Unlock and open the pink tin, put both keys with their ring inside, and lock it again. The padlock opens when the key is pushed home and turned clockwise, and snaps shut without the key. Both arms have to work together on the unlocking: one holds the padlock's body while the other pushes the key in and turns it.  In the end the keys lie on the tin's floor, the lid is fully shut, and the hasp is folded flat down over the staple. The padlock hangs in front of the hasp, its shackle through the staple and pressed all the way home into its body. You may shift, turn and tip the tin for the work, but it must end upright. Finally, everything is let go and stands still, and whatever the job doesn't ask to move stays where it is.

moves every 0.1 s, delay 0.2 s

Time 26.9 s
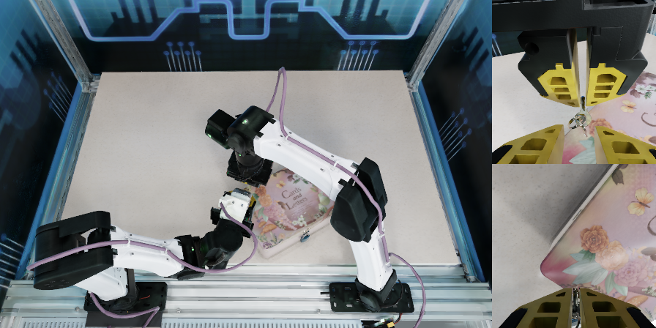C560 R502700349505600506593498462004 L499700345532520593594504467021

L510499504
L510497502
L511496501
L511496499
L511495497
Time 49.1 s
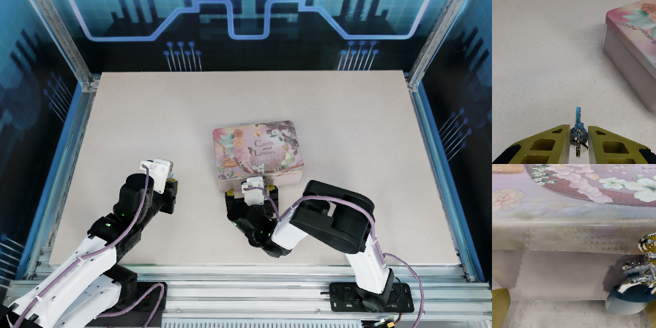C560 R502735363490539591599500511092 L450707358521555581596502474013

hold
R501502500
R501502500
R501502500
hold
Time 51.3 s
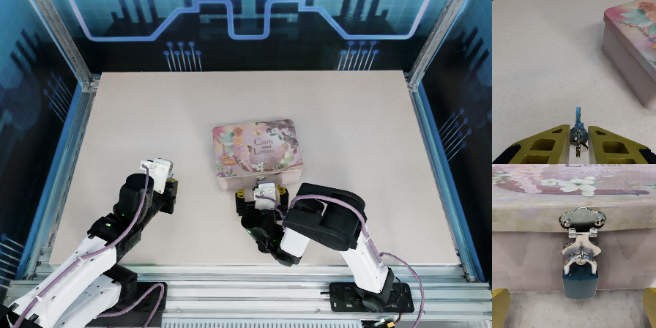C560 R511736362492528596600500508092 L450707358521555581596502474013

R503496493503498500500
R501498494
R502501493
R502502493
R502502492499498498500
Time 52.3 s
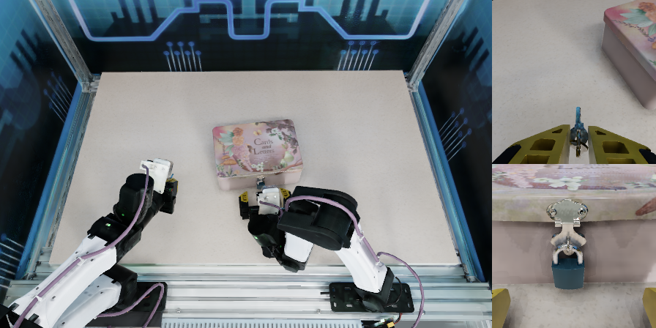C560 R512735360491525596600500509092 L450707358521555581596502474013

hold
R497500504500499500460
R495501508500499500460
R494501509500499500466
R492502511500499501487
R492503513500499501493
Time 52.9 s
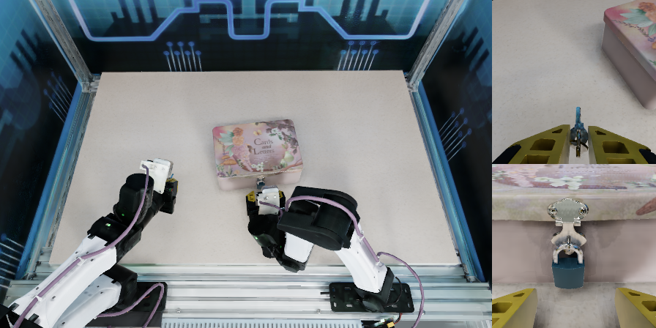C560 R512735360491525596600499509047 L450707358521555581596502474013

R493504513
R494505514
R493504514
R493503514
R493501511
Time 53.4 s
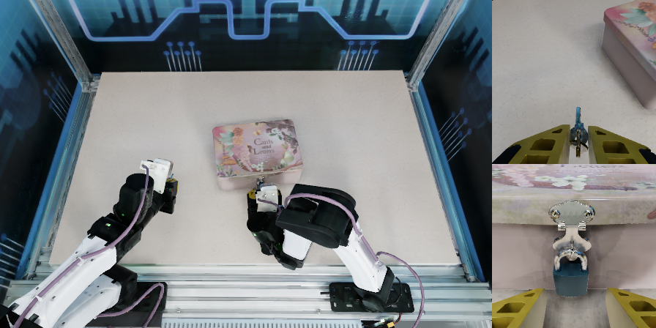C560 R512736363492525596600499509041 L450707358521555581596502474013

R493500508
R493500507
R493500507
R494500507
R495500506
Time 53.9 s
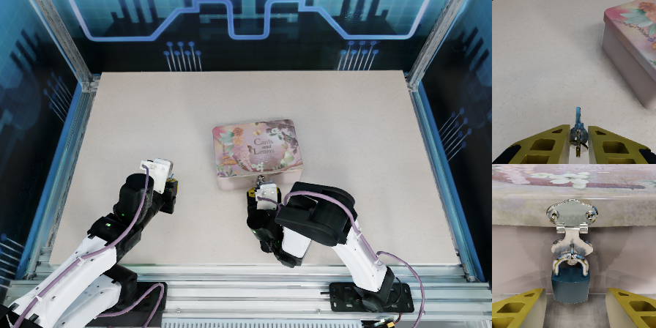C560 R511736364491525596600498509041 L450707358521555581596502474013

R497500503
R498500501
hold
hold
R500500500500500500460
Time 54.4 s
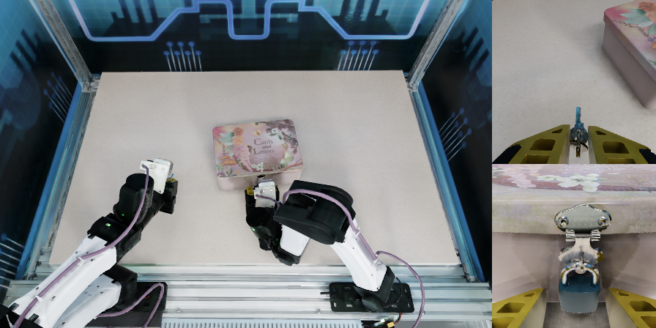C560 R510737366490525596599500510041 L450707358521555581596502474013

R500500500500500500460
R500500500500500500478
R500500500500500500478
R500500500500500500478
hold
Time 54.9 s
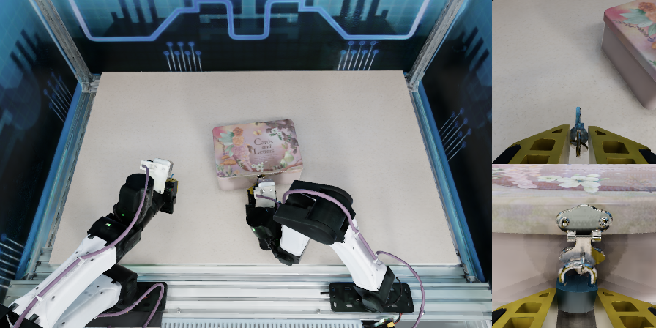C560 R510737366490525596599500510023 L450707358521555581596502474013

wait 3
R501499498492502499490
R501498496484503499490
R502497494477505497490
R503497492473506497490
R506500491471507497490
R511503488470507496490
R514503487469508495490
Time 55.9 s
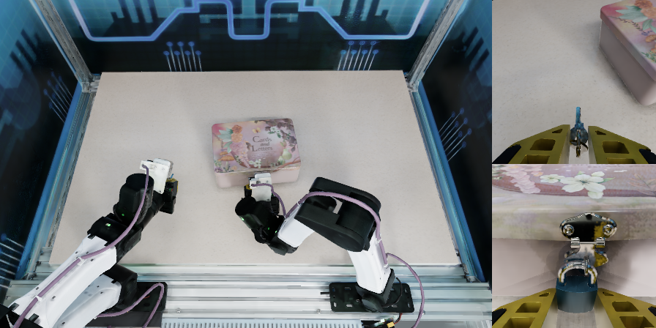C560 R507733365492545589600502508023 L450707358521555581596502474013

R515499486469508496490
R514494487473508497490 L514504497501499501490
R514491486477508498490 L528507493503498501490
R514490486479507498490 L537510491504496502490
R514490487485506498490 L518507497505491502490
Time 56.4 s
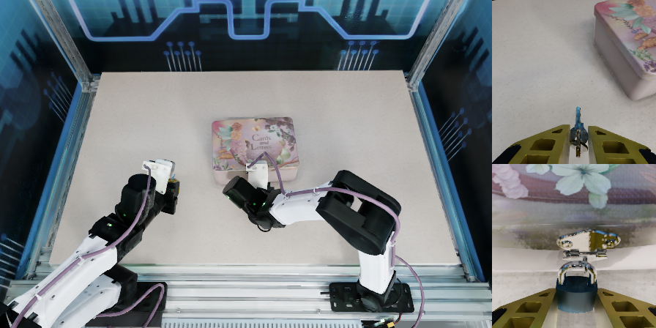C560 R507734363499572569600500501023 L456707356525554580595502469013

R513488488485506498490 L511508500506487501490
R513487489484506498490 L513505501508486500490
R510485490482506499490 L524509496509488500490
R510487490486505498490 L515505498508489500490
R511489490486505498490 L515499501510487497490
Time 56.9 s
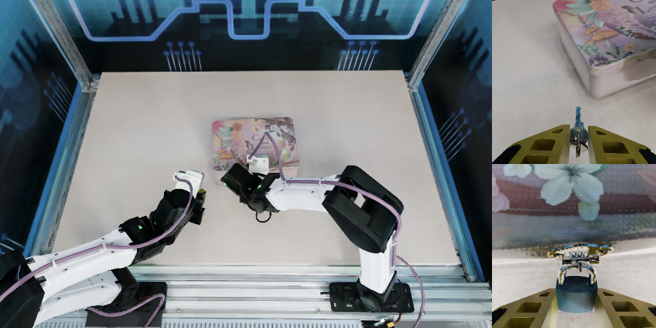C560 R507732362501584554600501497023 L471713351524553581594507468013

R512491489484505497490 L519495502512487496490
R511490489482506497490 L530499499512489496490
R511493490486506497490 L519498500510490496490
R512495488484505496490 L518496502511489495490
R513496487482505496490 L520496501512490494490
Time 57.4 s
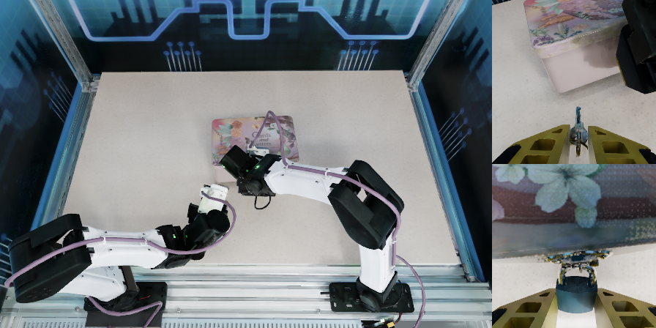C560 R506727362500591541600503494023 L484717348521546586595510472013

R512493488480506496490 L530502497513491495490
R513493488485505496490 L519501498511492496490
R513492486484505496490 L517499500511491495490
R513493485483505496490 L516497502512491494490
R512492486482505496490 L520501501511493495490
